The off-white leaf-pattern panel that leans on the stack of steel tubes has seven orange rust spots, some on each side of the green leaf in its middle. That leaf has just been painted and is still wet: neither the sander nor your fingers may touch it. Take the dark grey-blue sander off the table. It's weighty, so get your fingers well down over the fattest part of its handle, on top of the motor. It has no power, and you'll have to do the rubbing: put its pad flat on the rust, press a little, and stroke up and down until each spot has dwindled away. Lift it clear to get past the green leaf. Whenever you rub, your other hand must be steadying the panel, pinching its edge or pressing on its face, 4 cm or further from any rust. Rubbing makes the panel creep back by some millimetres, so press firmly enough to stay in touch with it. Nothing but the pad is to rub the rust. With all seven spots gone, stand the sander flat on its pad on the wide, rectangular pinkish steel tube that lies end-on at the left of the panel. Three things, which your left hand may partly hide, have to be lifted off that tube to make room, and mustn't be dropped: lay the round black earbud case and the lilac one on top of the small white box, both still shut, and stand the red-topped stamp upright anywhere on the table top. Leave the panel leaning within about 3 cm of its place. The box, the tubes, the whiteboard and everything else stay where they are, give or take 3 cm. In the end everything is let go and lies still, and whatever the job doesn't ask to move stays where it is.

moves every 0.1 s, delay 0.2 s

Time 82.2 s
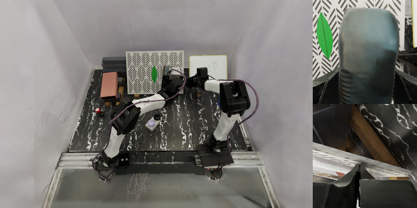C560 R545699412460563566526577442000 L523676397501521598600504498069

R502503513503503498500 L506485505507501492490
R502503513503503498500 L507485504507501492490
R502503513503503498500 L507485504507501492490
R502503513503503498500 L506489508507503490490
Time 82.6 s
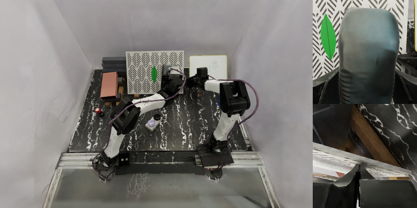C560 R545699412460563566526577442000 L522675398498520598600504501069

R501503513503503498500 L504493511508505488490
R502503513503503498500 L505495513508505488490
R502503513503503498500 L505498512507504489490
R501503513503503498500 L505505510505503493490
R502503513503503498500 L506511508503504495490
R502503513503503498500 L504518507502503497490
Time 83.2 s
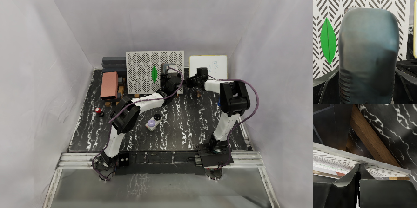C560 R545699412460563566526577442000 L520675401499518598600499501069

R501503513503503498500 L501521507501503499490
R501502513503503498500 L501513505502503498490
R501503513503503498500 L498514507501502498490
R502503513503503498500 L495519509500501500490
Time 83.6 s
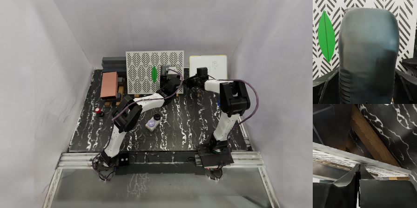C560 R545699412459563566526577442000 L520680402498520598600501502069

R502503513503503498500 L495521509
R501503513503503498500 L495519511
R501503513503503498500 L496518514
R502503513503503498500 L496518516
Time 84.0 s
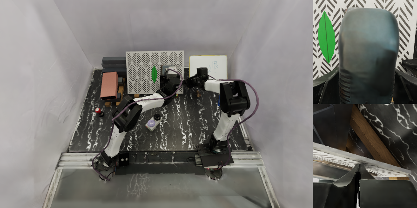C560 R545699412460563566526577442000 L520680403498519598600500502069

R502503513503503498500 L496517518498502501490
R502503513503503498500 L496516519498502501490
R501503513503503498500 L496517520497502501490
R501503513503503498500 L496518519498503501490
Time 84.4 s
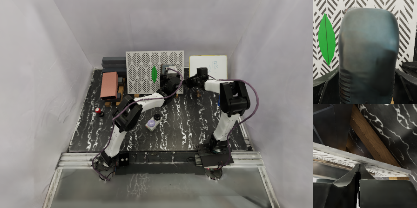C560 R545699412459563566526577442000 L520679404497518598600500503069

R501503513503503498500 L496518519498503501490
R502503513503503498500 L496519520498503501490
R502503513503503498500 L496519519497503501490
R502503513503503498500 L496520517497503501490
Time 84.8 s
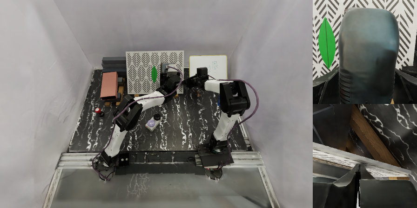C560 R545699412460563566526577442000 L520678406496519598600500504069

R501503513503503498500 L495521516498503500490
R501503512503503498500 L495521515498503500490
R501502513503503498500 L495522514498503500490
R501503512503503498500 L495522514
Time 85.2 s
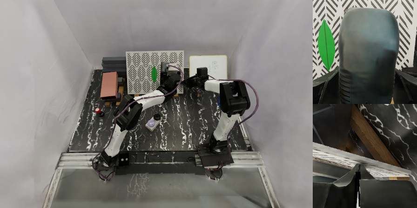C560 R545699412460563566526577442000 L520677407497520598600501503069

R502503512503503498500 L495522514
R502503512503503498500 L495522514
R502503513503503498500 L494522514
R501503512503503498500 L495517510
R501503512503503498500 L496511506499503500490
R501503513503503499500 L496501499500503499490
R502503512503503498500 L497491491500503499490
R501503513503503498500 L498476480501503498490
R502503512503503498500 L500461468502503497490
R501503512503503498500 L495449461502503497490
R501503513503503498500 L490435459504502495490
R502503513503503498500 L494433468507502492490
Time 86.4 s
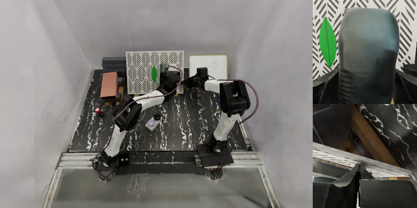C560 R545699412460563566526577442000 L519678406497521598600502503069

R502503513503503498500 L483430474507500490490
R501503512503503498500 L471434480505498490490
R501503513503503498500 L458448483500498492490
R501503513503503498500 L448461488496498495490
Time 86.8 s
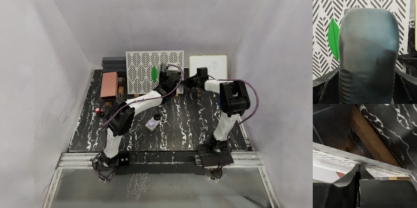C560 R545699412460563566526577442000 L518668396500524597600503499069

R502503513503503498500 L446472492495498496490
R501502513503503498500 L447481495493499497490
R502503513503503498500 L452487493492501497490
R501503513503503498500 L457489492491503497490
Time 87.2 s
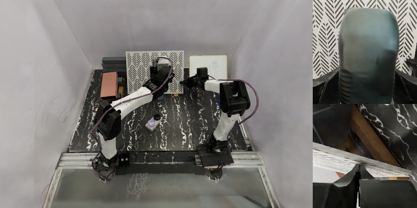C560 R545699412460563566526577442000 L503657395495527596600500505069

R501503513503503498500 L473489490494505496490
R502503513503503498500 L473487490495505495490
R502502513503503498500 L471484491495505495490
R501503513503503498500 L466481492495505494490
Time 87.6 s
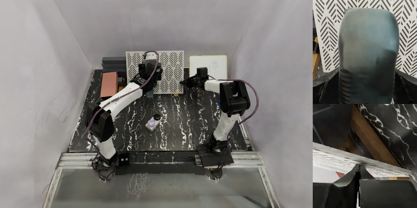C560 R545699412460563566526577442000 L488657396491538592600502509069

R501503513503503498500 L471480493497503495490
R502502513503503498500 L468477495498502495490
R502503512503503498500 L468474496498503496490
R501503512503503498500 L467470497498504495490
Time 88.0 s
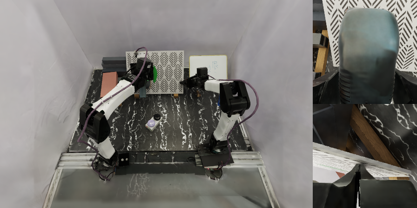C560 R545699412460563566526577442000 L477659395491547588600502509069

R502503512503503498500 L476467497500505495490
R501503512503503498500 L473463498501504495490
R501503512503503498500 L472462498501505496490
R502503512503503498500 L469463498499506496490
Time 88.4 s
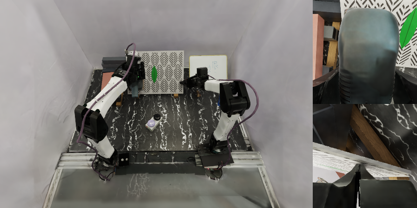C560 R545699412460563566526577442000 L464660395488556582599502513069

R502503512503503498500 L476467497501506497490
R501503512503503498500 L474471498500506498490
R501503512503503498500 L473478498497506498490
R502503513503503498500 L471481497495508497490
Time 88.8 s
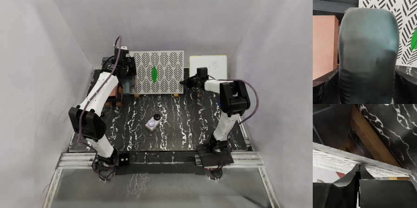C560 R545699412460563566526577442000 L452654396487560579599501515069

R501503512503503498500 L480484500496507497490
R501503512503503498500 L477491504495507498490
R501503512503503498500 L478500506492507499490
R502503512503503498500 L475507507489509498490
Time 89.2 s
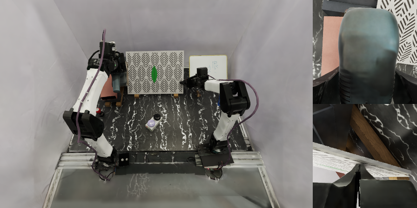C560 R545699412460563566526577442000 L439647395486562577598500518069

R501503512503503498500 L483510505490509498490
R501503512503503498500 L479513503490508498490
R501503513503503498500 L477514502490508497490
R502503513503503498500 L480514502490509496490
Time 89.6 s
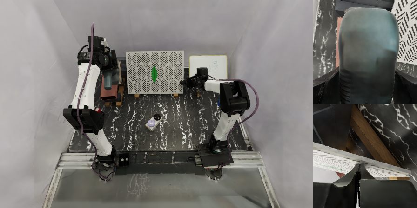C560 R545699412460563566526577442000 L428645396485567572598502519069

R502503513503503498500 L480523504491509496490
R502503513503503498500 L480533503490509496490
R501503512503503498500 L492532501491509496490
R501503512503503498500 L501540502491510495490
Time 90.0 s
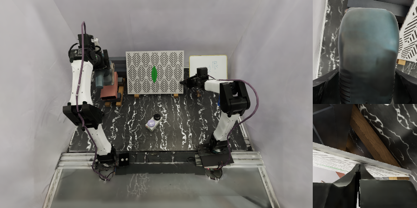C560 R545699412460563566526577442000 L417647397483572568598503521069

R501503513503503498500 L509545503492510495490
R502503513503503498500 L511548503493510494490
R502503513503503498500 L514540503494510494490
R501503512503503498500 L513529502497509495490
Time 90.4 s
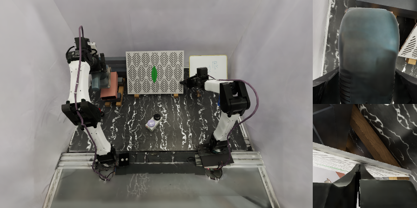C560 R545699412460563566526577442000 L411655397483576562598505521069

R502503512503503498500 L511519504500508496490
R501503513503503498500 L511520505501507496490
R501503513503503498500 L512521501499507495490
R501503512503503498500 L512519498499507495490
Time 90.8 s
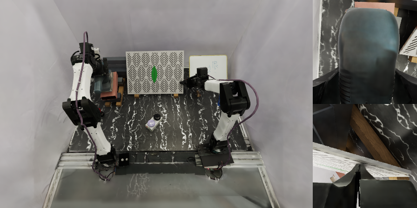C560 R545699412460563566526577442000 L412663397485579559598505519069

R501503512503503498500 L512513497499507495490
R501503513503503498500 L512512497499507495490
R502503513503503498500 L512511497499507495490
R502503513503503498500 L512514496498507495490
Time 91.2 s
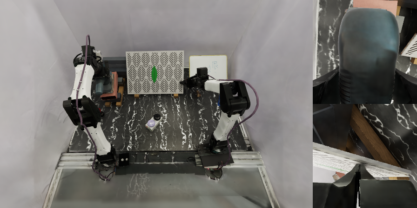C560 R545699412460563566526577442000 L411667398485580558598505519069

R501503512503503498500 L513514495498507495490
R501503512503503498500 L513513495498507495490
R502503512503503498500 L513513494497507495490
R501503512503503498500 L513512493497507495490
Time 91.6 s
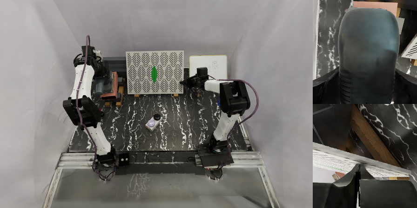C560 R545699412460563566526577442000 L411667399485579559598504519069

R501503512503503498500 L513512492497507495490
R502503513503503498500 L513512492497507495490
R502503512503503498500 L513512492497507495490
R501503512503503498500 L513511492496506496490
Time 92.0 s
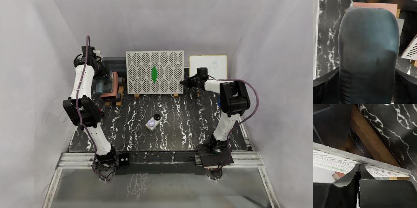C560 R545699412460563566526577442000 L411668399485579560598504519069

R501503512503503498500 L512511492495505496490
R502503513503503498500 L511512492494504496490
R502503512503503498500 L508512491494502496490
R501503512503503498500 L507511491494501497490
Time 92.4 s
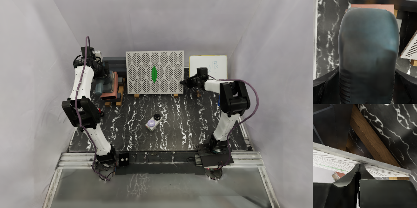C560 R545699412460563566526577442000 L412668399488577562599503515069

R502503513503503498500 L506511491494501497490
R501503512503503498500 L506510491494501497490
R501503512503503498500 L506510491494501497490
R502503513503503498500 L506510492494500498490
R502503513503503498500 L504510492495500498490
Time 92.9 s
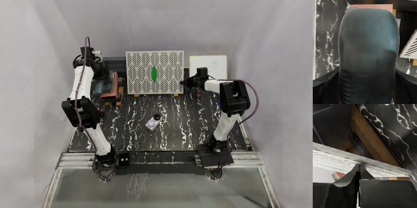C560 R545699412460563566526577442000 L412668399489577562599502514069

R501503512503503498500 L503509493495500499490
R502503513503503498500 L502508494496500499490
R502503513503503498500 L502508494496500499490
R502503513503503498500 L502508494496499499522
R501503513503503498500 L502508494496500499522
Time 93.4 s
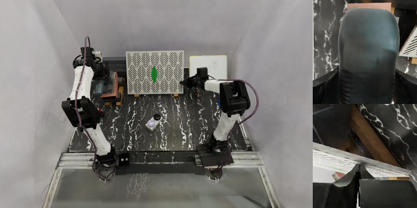C560 R545699412460563566526577442000 L413668398491578562599501513069

R501503512503503498500 L502508495496500500521
R502503512503503498500 L498509498497499501500
R502503513503503498500 L493515500496497501500
R501503512503503498500 L493516501496497501500
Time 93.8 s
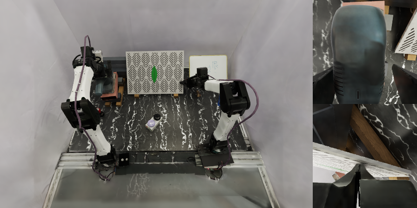C560 R545699412460563566526577442000 L415666397494578562599499511089

R501503512503503498500 L493515500496497501500
R501495510503503498500 L493504499496498501500
R501488508503503498500 L494492498497498501500
R501474503503503498500 L495470495
R501460498503503498500 L495447494
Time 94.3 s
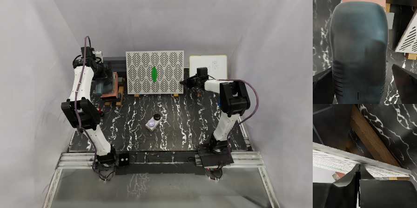C560 R545699412460563566526577442000 L415667396494580560599499512089

R502448494503503499500 L495438491
R500439490504502500500 L495443487
R498452492503501500500 L496473485494499500500
R497472494 L496499484491499500500
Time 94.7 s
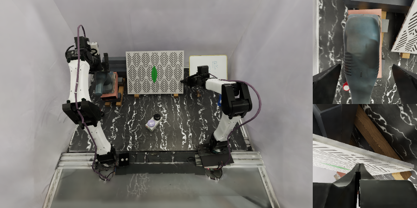C560 R546695412462564566527576441000 L415653397493577563599500512089

R497490495 L497519482487499499500
R497496495 L496516486490499499500
R497494497 L495506494496499500500
R497493498 L494502499
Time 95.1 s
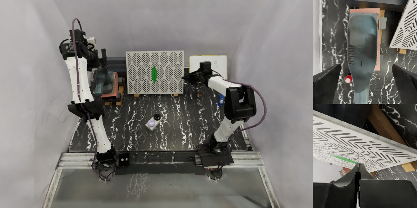C560 R546684410462562569526578444000 L415645394493579561599500512089

R497492499 L494500501
R498491500 L496498502
R499491501 L497498503
R500492501 L499499502
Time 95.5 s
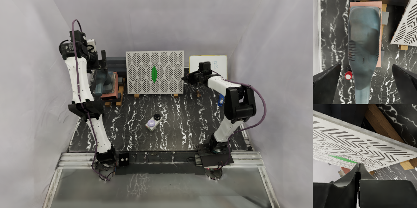C560 R546685410462564567527577442000 L414646392493581558599500513089

R500494501
R500498500
hold
hold
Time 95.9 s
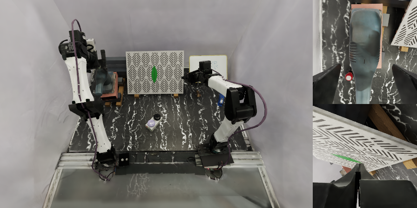C560 R546683410463563568526578443000 L414646393492580559599500513089

hold
hold
hold
hold
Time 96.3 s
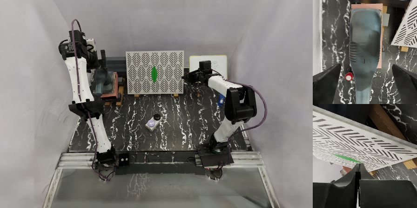C560 R546683410463562569526578443000 L414646393492580559599500513089

hold
hold
hold
hold
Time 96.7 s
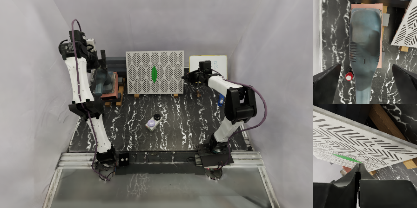C560 R546683410463562569526578443000 L414646393492580559599500513089

hold
hold
hold
hold
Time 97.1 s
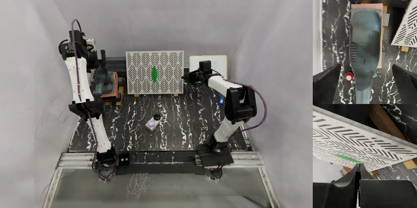C560 R546683410463562569526578443000 L414646393492580559599500513089

done
